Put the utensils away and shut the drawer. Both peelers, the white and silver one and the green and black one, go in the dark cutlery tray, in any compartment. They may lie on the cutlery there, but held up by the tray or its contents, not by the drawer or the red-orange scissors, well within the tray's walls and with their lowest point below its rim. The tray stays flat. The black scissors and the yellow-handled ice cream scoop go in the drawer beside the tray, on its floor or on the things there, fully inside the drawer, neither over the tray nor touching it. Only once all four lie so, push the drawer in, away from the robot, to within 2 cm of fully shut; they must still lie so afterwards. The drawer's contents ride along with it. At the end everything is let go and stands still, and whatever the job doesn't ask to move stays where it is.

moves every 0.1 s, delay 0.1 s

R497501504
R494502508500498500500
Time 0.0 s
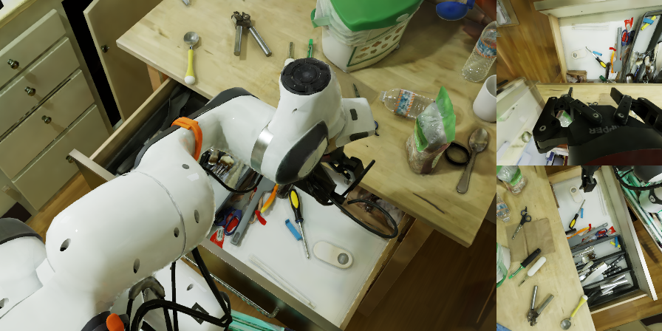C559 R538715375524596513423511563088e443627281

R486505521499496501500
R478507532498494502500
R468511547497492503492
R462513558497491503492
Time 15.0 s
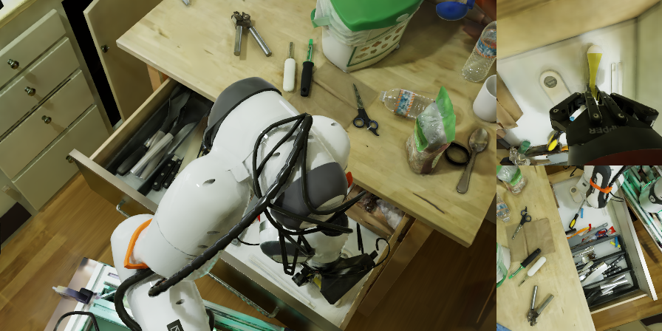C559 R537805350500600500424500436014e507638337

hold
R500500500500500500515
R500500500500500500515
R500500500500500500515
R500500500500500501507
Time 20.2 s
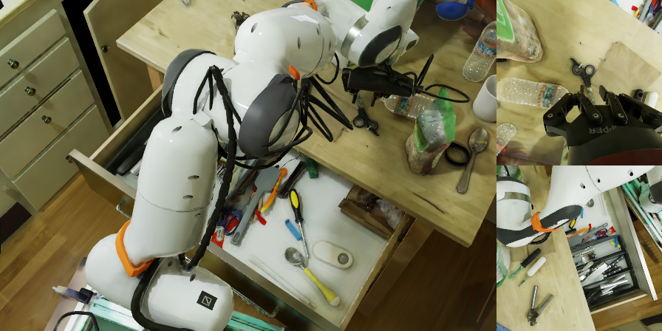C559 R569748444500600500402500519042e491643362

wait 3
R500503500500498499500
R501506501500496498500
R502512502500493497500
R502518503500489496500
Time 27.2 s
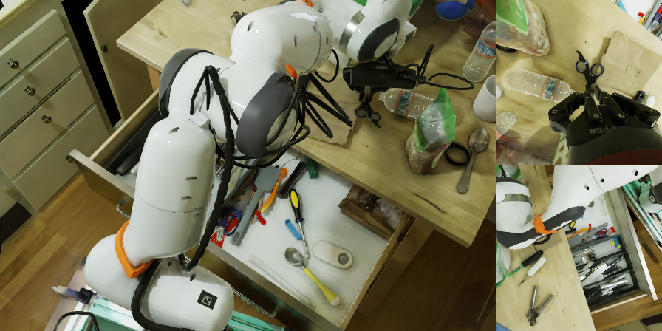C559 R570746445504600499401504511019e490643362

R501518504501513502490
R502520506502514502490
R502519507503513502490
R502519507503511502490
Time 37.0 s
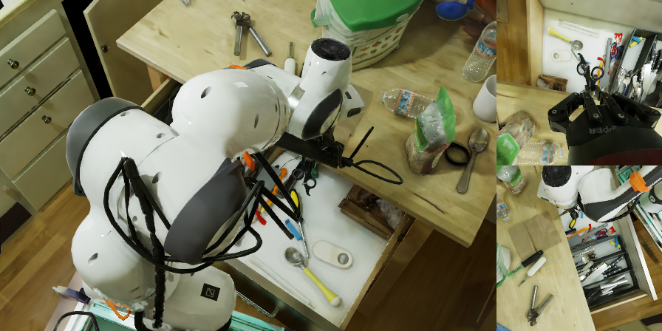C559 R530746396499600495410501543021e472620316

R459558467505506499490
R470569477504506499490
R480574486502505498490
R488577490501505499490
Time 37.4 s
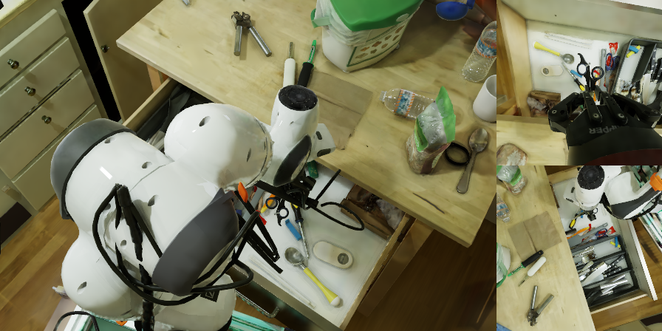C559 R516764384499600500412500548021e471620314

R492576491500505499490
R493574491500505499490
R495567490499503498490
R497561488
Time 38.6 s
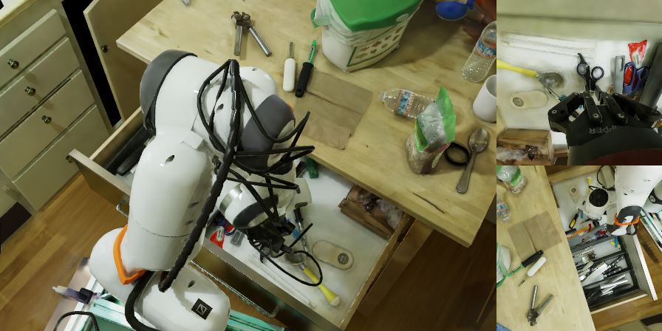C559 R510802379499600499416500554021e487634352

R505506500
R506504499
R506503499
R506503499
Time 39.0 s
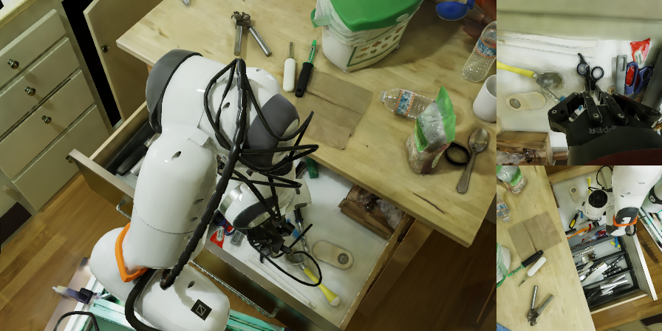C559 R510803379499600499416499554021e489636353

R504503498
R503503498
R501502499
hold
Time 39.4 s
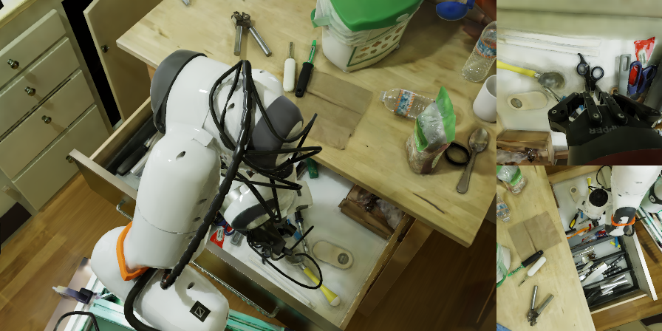C559 R512804378500600500416500554021e490636354

hold
hold
hold
R500500500500500500515
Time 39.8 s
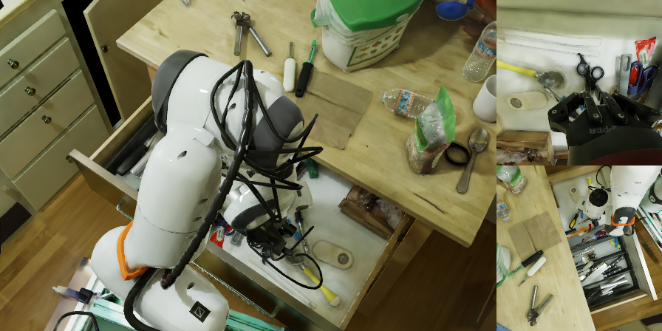C559 R512804379500600500416500554021e490637354

R500500500500500500515
R500500500500500500515
R500500500500500500508
hold
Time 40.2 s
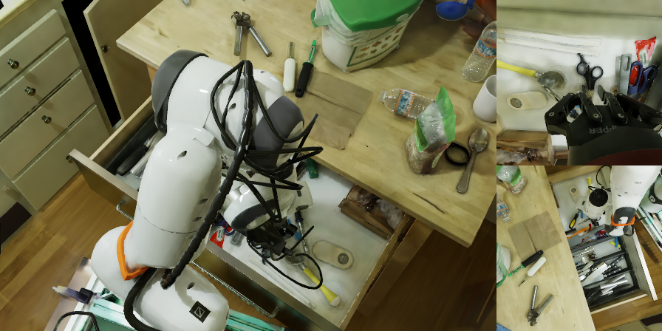C559 R512804379500600500416500554036e490636354

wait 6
R500494500
R500489500
R500474500
R500458500
R498438505501499500500
R494421512503498500500
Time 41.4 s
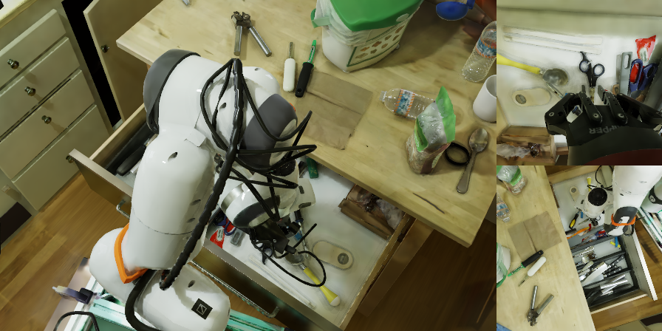C559 R514800379501600499416501554036e486634350

R487412520505497500500
R481410523506497501500
R480412523507498501500
R484415524507497501500
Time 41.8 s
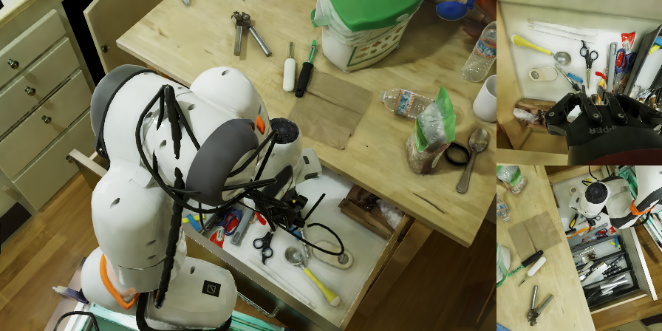C559 R516775389504600503412502548036e474622329

R490420529507497500500
R496425535506496499500
R501434545506495498500
R505443552505494497500
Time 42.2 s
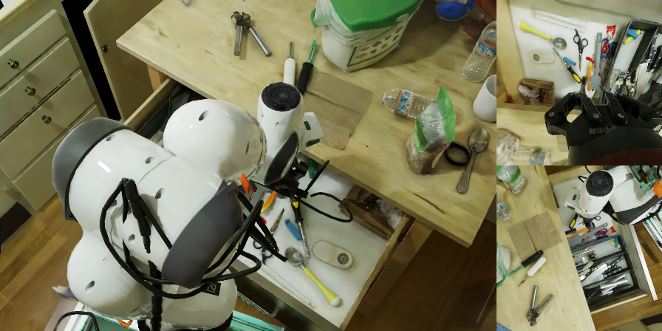C559 R515755398504599512411498545036e471620310

R509457560504494497500
R513469565503494498500
R517482571502494498500
R521493574501494498500
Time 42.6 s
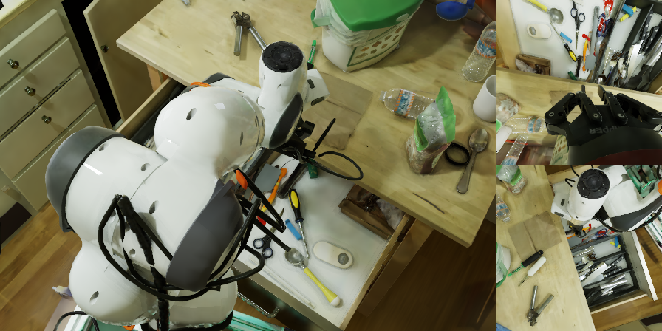C559 R518740416507597521408498539036e470620311

R525501577501494498500
R527504580502494497500
R529507577502494496500
R528508574502494496500
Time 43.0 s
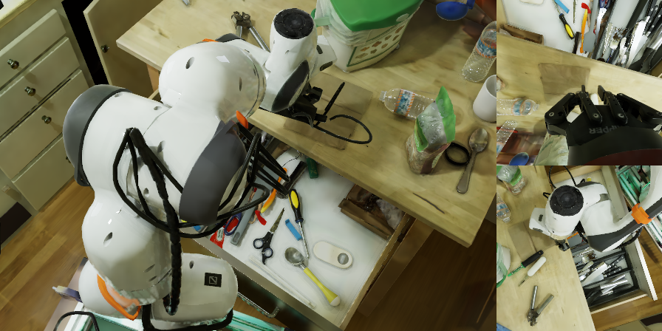C559 R524737438507596526406498534036e471621328

R524510566501496497500
R521512560500497498500
R517513552
R515513544
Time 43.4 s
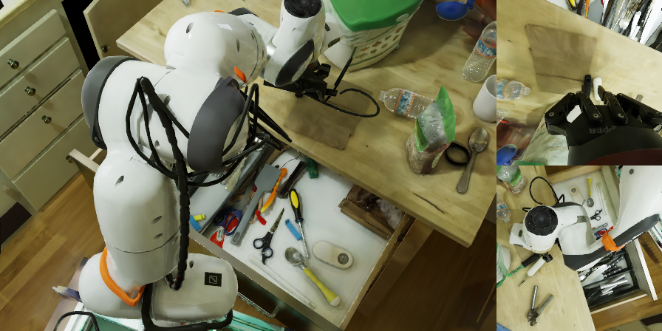C559 R531740458509595529405500530036e472628347

R512511533
R509507524
R505503514
R502499507
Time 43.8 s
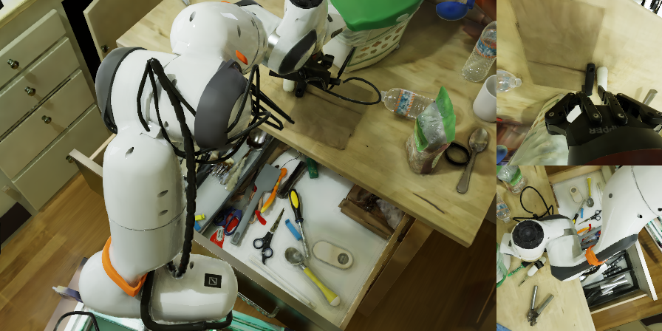C559 R533744465510595529405501530036e472632355

R500497503
R499497501
R498497501
R498497500
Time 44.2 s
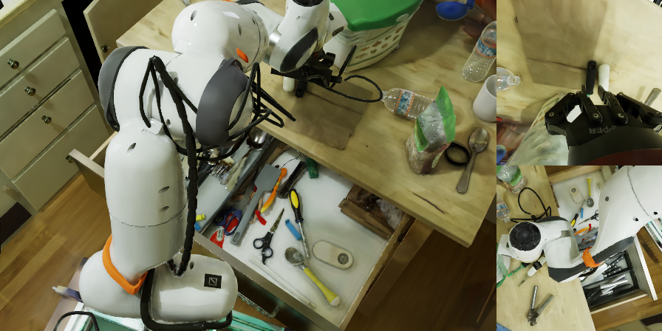C559 R534744467510595529404501530036e473633357

R498498501
hold
hold
hold
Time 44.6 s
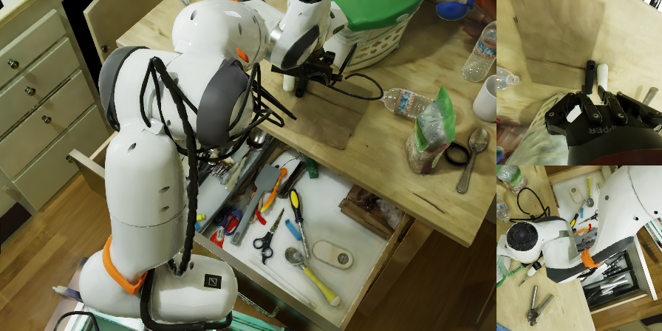C559 R534743467509596528404500529036e473633357

hold
hold
R501505500500500500506
R502510500500499500506
R503516501
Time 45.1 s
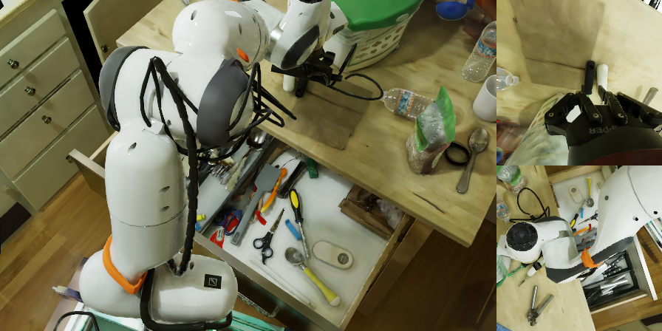C559 R534744467508596528404500529040e473634357

R504519503
R505519505
R505518507
R505516508
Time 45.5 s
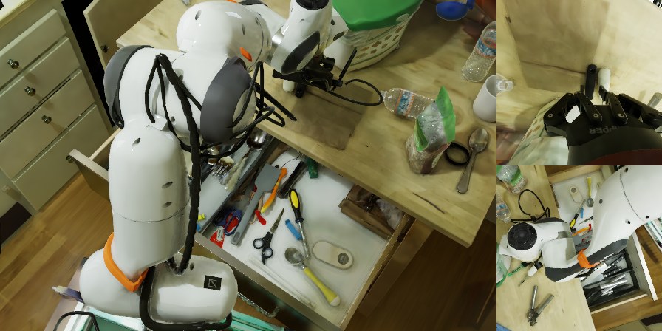C559 R534750467507596526404499528042e474636360

R505515509
R505513509502500498500
R505512508502500498500
R504507506
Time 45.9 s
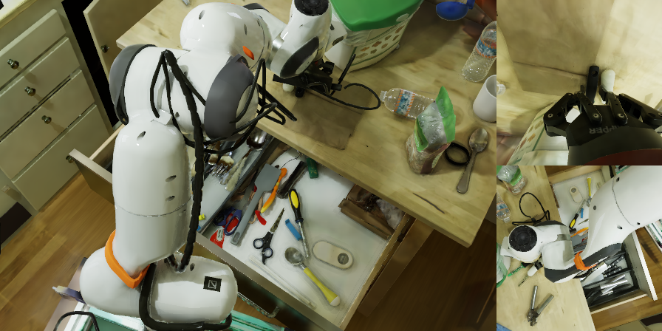C559 R534754468507596526404499528042e475638362

R504503505
R503500504
R503499504
R502499503
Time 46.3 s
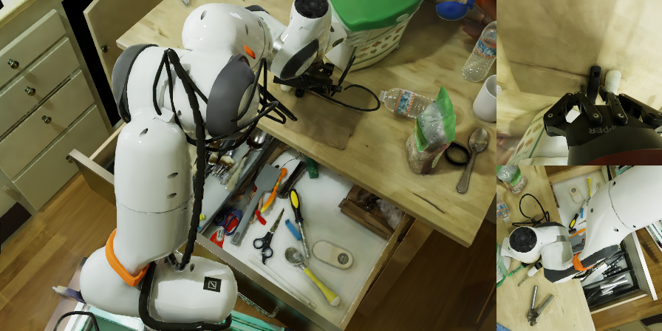C559 R535756468507596526404499528042e475639364

R502499503
R502499502
hold
hold
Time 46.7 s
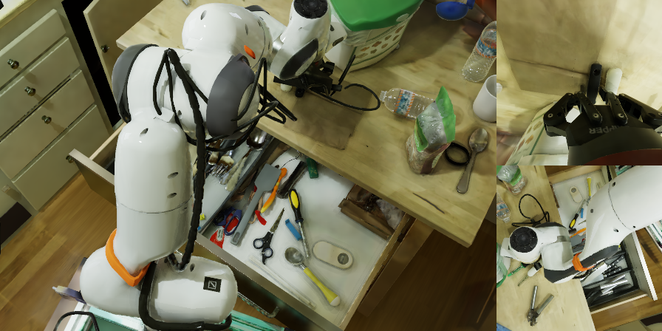C559 R535755469508596528404500528042e475639364

hold
hold
hold
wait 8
R499499499500500500460
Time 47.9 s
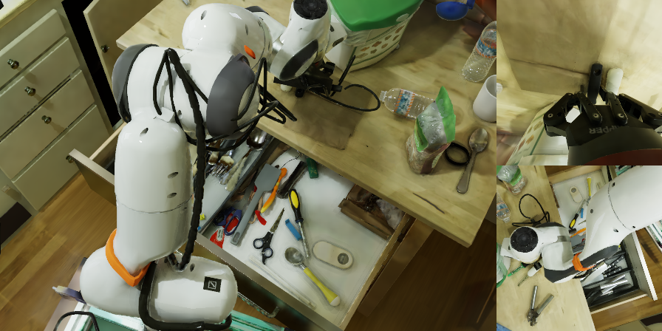C559 R535756469508596528404500528042e475639364

R499499499500500500460
R499499499500500500461
R499499499500500500471
R499499499500500500474
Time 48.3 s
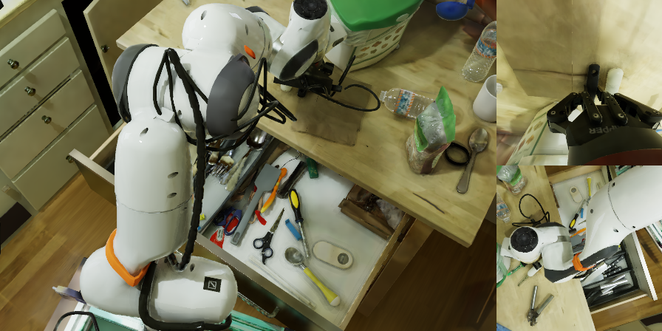C559 R535756469508596528404500528026e475639364

R499499499500500500474
R499499499500500500474
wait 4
R498493498
R498487496
R498475493
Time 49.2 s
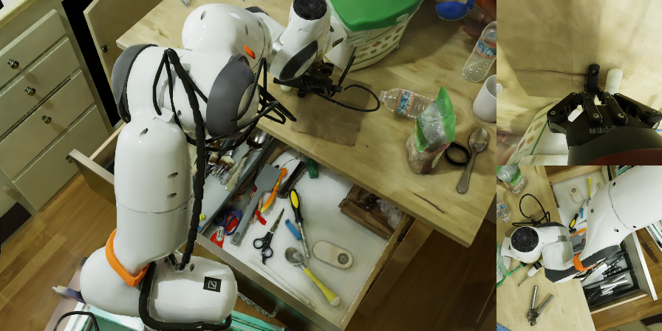C559 R535755469508596528404500528026e475638363

R498466489
R498467488
R499472487
R500483489
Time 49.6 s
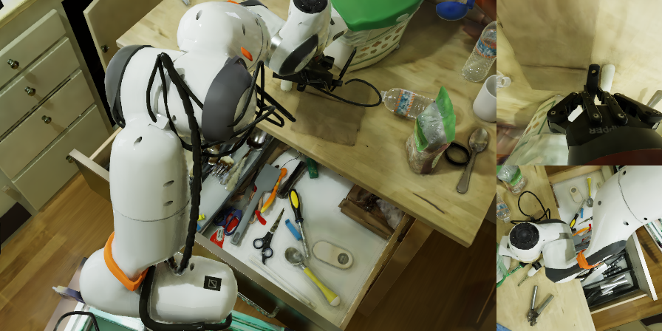C559 R534746468508595531404499527026e474635359

R501492491497501500490
R502498493497501499490
R503500494497501499490
R503500495497501499490
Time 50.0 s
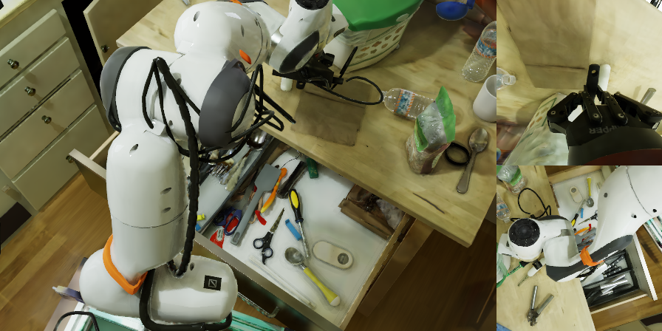C559 R533744467507595531404498527026e473633356

R504499496497501499490
R503498497
R502498499
R501498501
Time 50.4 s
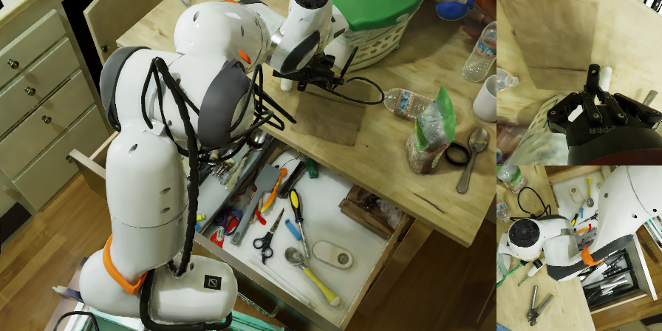C559 R534745465508595529404500527026e473633356

R501498502
R501499503
R501500503
R501500502
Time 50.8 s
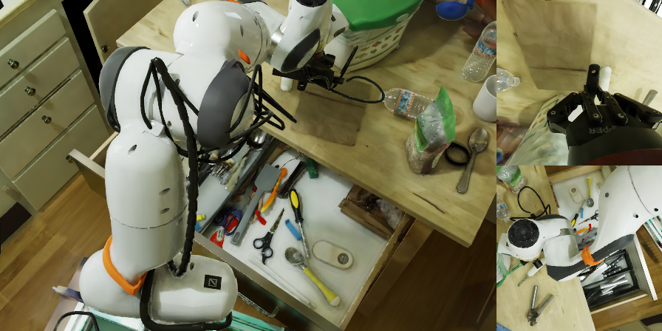C559 R534744465508596528404500528026e473633356

R501501502
R501502501
R501502501
R501502501
R501502501
R501502501
R501502501
R501502501
R501501501
hold
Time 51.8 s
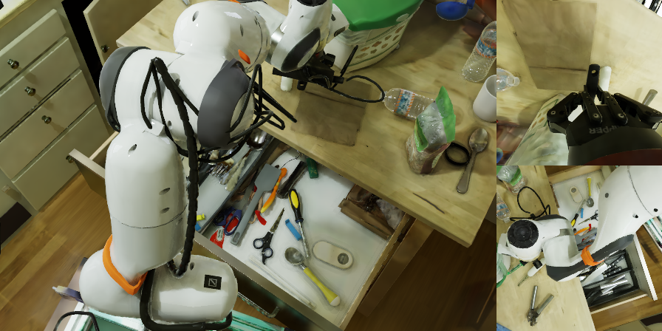C559 R534744466508596528404500528026e473633356

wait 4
R496500497
R492500494
R480499486500502500490
R467498477500503499490
R450495465500504499490
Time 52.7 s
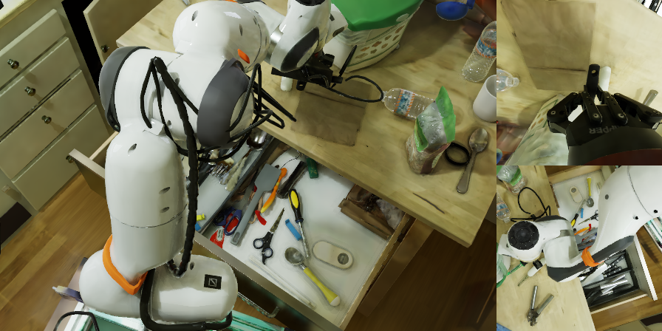C559 R532745465509596527404501529026e472632355

R437492455500504499490
R428489447501504500490
R424488442501504501490
R423488439502505502490
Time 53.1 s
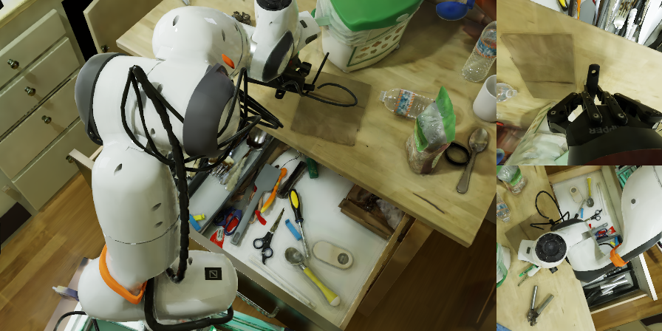C559 R518744457513596524406505533026e468628347

R423489439502505502490
R423489439503504502490
R423490440503504502490
R422490441502504502490
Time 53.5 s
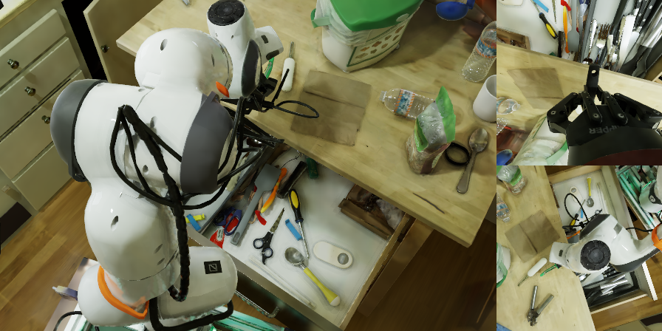C559 R499742443516596522408507538026e467621330

R423490441501504502490
R424494442500504502490
R427499443500505501490
R431514448500505500490
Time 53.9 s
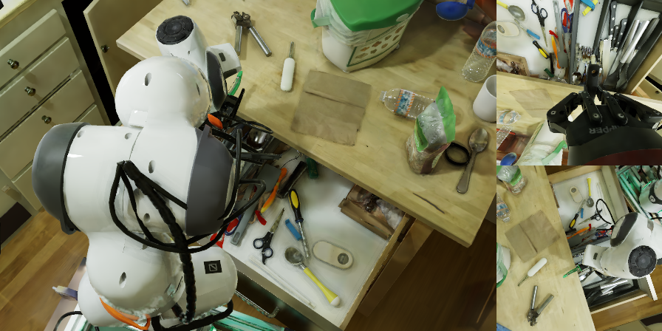C559 R474741428516596521410506544026e467619315

R434527454499506499490
R444546466499506499490
R453559478499506499490
R464571492499505500490
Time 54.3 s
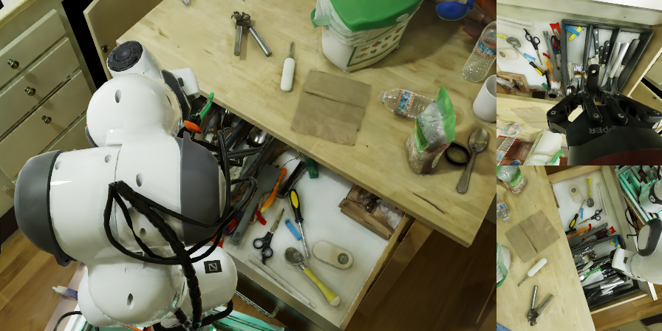C559 R458748419519596519413507549026e464619313

R473580502498505500490
R483581512497505501490
R490579520497505501490
R497568526498504501490
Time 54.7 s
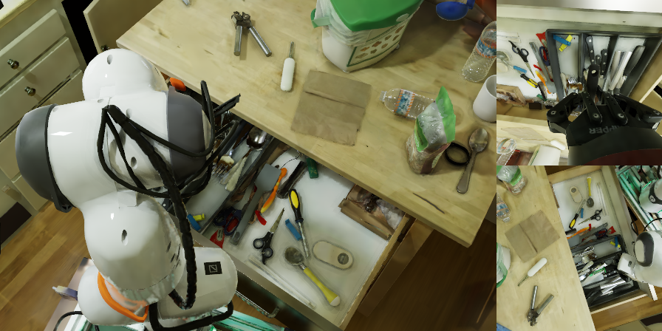C559 R451768417522596517416510554026e460622331

R503558528499503501490
R504546523
R503538516
R499532509
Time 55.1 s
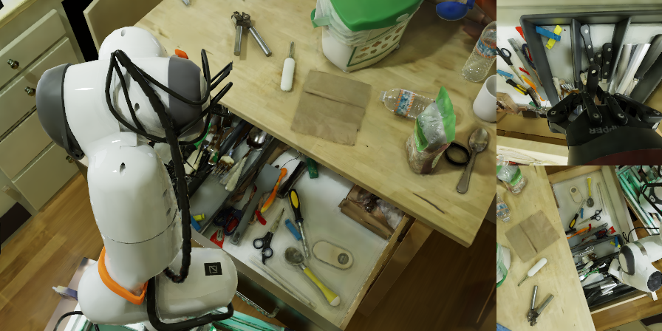C559 R453784424524596515418511557026e457630352

R496529504
R493523501
R492519500
R491512499
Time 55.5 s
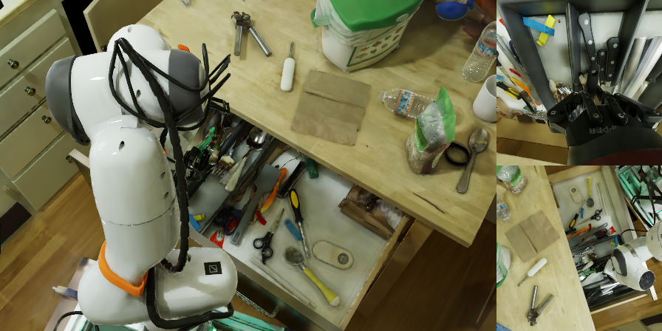C559 R455793426524596515419511557026e456635360

R492507499
R492503498
R493500498
R493500497
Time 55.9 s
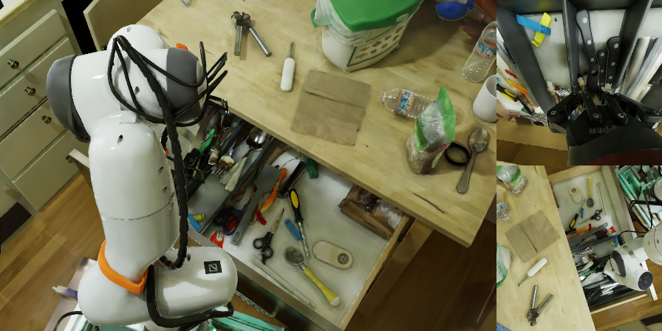C559 R454795427524596515419512557026e455637362

R493500496
R494500496
R496500495
R498500495
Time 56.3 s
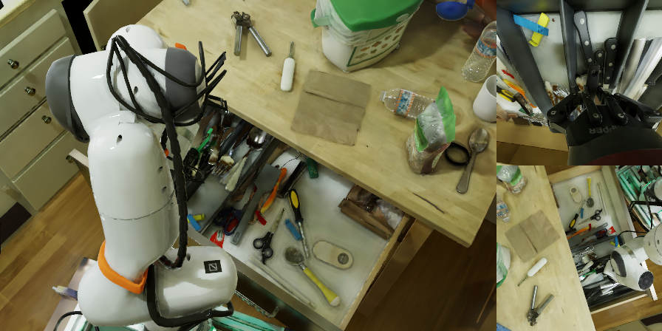C559 R453795427522596516418510556026e455637362

R499500496
R500499497
hold
hold
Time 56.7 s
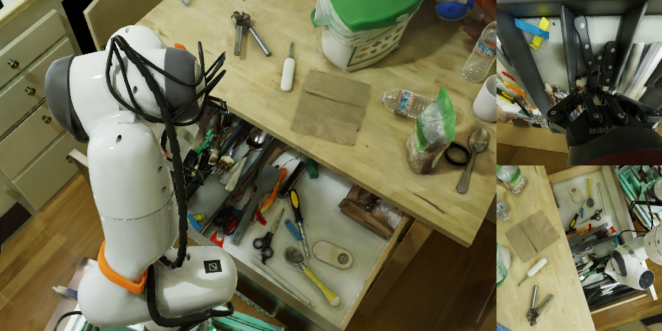C559 R452795426522596515418510556026e455637362

R500498500
R500498501
R500498501
R500498501
R500498501
R500498501
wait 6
R501500499499500500515
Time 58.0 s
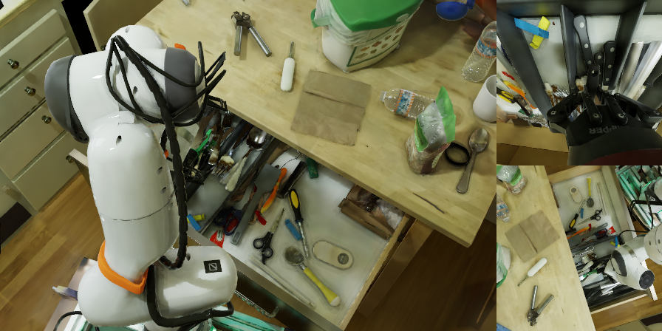C559 R452795426522596516418509556026e455636362

R501500499499500500515
R501500499499500500515
R501500499499500500508
hold
